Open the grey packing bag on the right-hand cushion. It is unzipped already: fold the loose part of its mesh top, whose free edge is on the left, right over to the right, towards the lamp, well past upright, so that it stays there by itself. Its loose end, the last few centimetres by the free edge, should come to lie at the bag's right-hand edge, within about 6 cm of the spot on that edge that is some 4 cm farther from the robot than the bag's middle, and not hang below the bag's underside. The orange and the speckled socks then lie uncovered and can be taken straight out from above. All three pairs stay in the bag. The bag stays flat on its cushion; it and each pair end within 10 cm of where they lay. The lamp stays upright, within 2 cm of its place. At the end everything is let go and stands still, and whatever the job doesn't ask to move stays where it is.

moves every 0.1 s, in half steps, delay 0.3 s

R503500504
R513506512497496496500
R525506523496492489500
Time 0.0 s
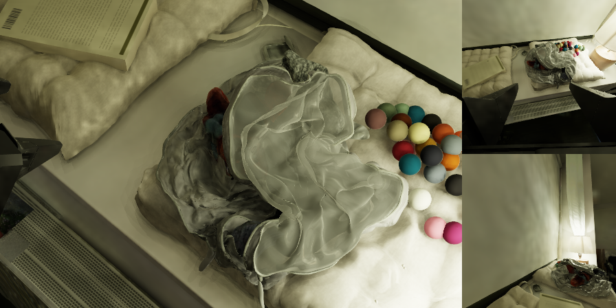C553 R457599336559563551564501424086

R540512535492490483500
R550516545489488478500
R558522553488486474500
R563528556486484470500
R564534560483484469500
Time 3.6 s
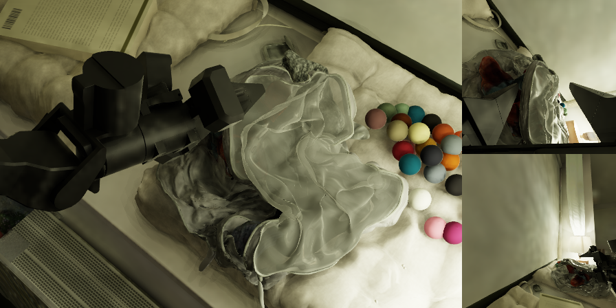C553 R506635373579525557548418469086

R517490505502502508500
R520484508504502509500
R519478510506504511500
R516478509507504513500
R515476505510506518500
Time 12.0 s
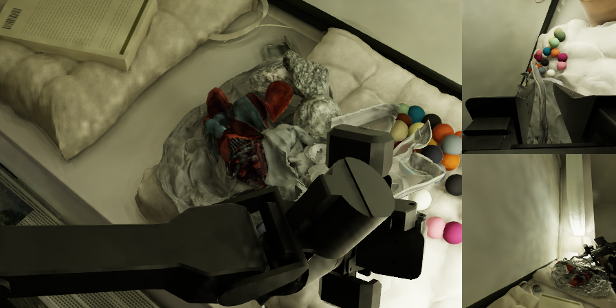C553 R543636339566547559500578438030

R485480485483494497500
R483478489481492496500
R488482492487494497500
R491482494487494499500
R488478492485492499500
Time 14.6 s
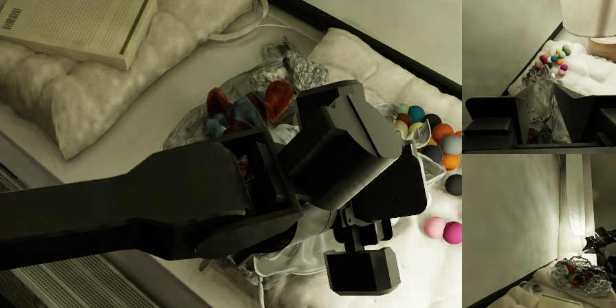C553 R540622338564553555519558421030

R516516519508502498500
R518516519506502499500
R516516517506502499500
R515516515506502499500
R511514514
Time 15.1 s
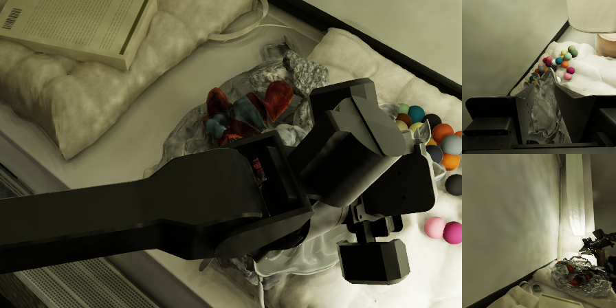C553 R544625342566549557519563424030

R508512509
R505516505
R503518504502500500500
R502518502
R503518504
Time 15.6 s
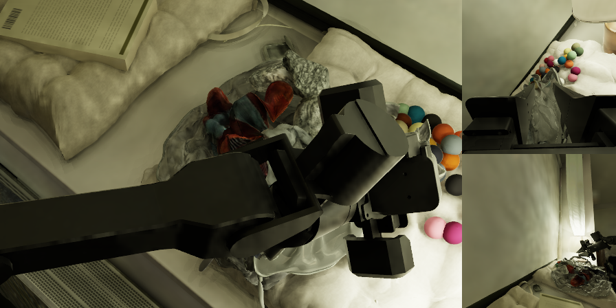C553 R546629346567547558519564426030

R503512504
R502512502
R500514502
R502512500
R502510500
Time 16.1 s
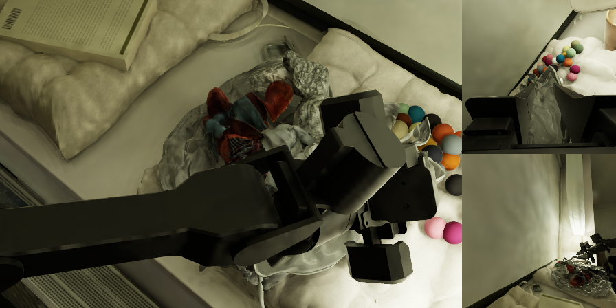C553 R547632346567547558519565426030

R502508500
R500508502
R500514500
R500510500
R500510500
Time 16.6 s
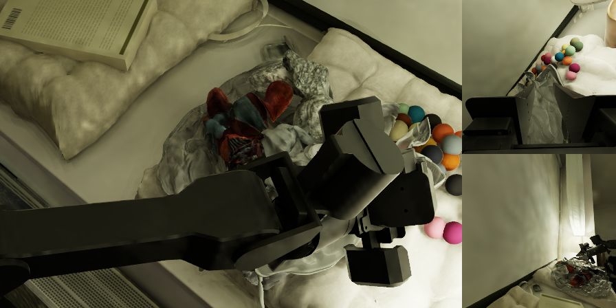C553 R547635346567547558519565426030

R500512500
R500510500500502502500
R500508500
R500508500
R500504502
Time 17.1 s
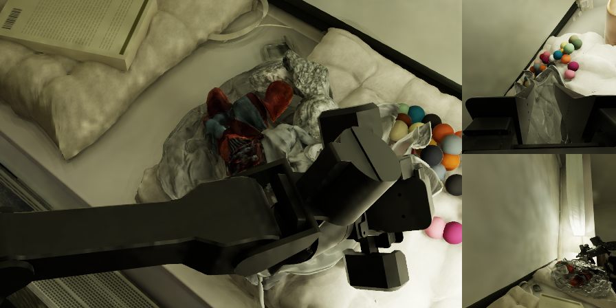C553 R547637346567547558519565426030

hold
hold
hold
hold
hold
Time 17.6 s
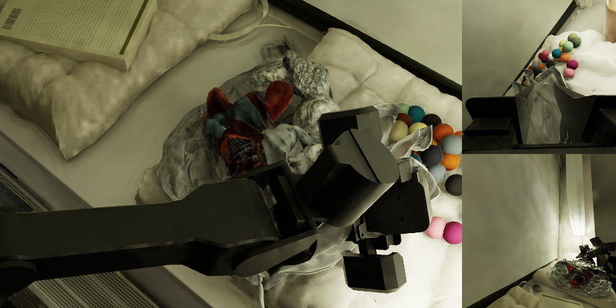C553 R547638346567547557518565426030

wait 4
R497490496
R494478493
R492472491
R492470493498498500500
R497484495
R492486493
R489478488498500500500
R485476487
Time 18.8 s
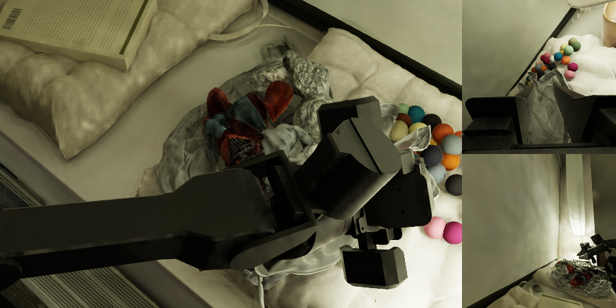C553 R546633345567548557518565426030

R485476487496500503500
R487482486
R485482485496498503500
R482482483
R482484481494498501500
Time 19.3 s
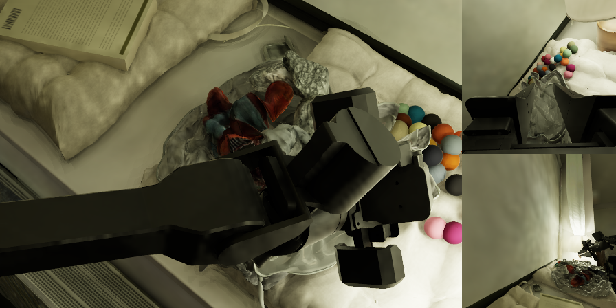C553 R543628342566550556516564425030

R480482484
R480484484496500501500
R480486482496500503500
R482486483
R490492490
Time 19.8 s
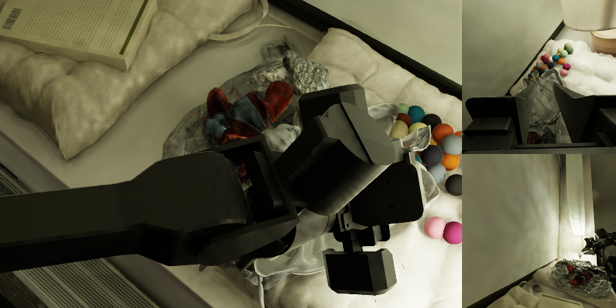C553 R539623338565552556517561423030

R495498497
hold
hold
hold
hold
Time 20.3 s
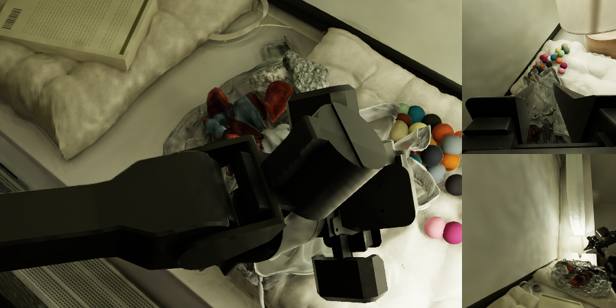C553 R537621335564553555516561422030

hold
hold
hold
hold
hold
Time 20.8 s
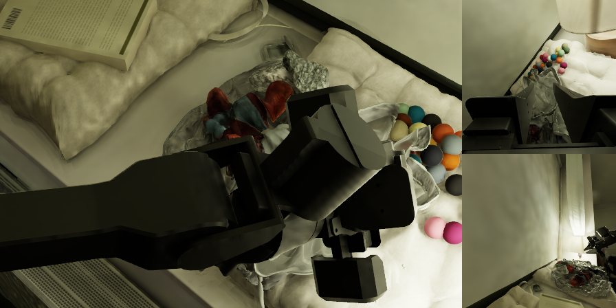C553 R536621336564553555516561422030

hold
hold
hold
hold
hold
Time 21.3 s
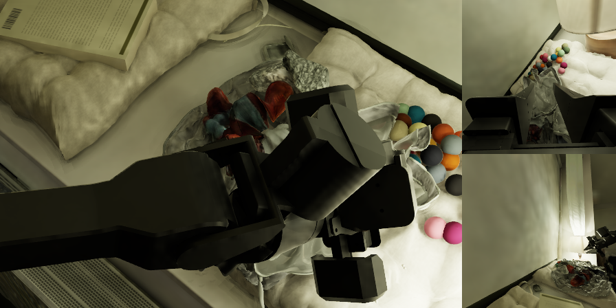C553 R536621336564553555516561422030

done
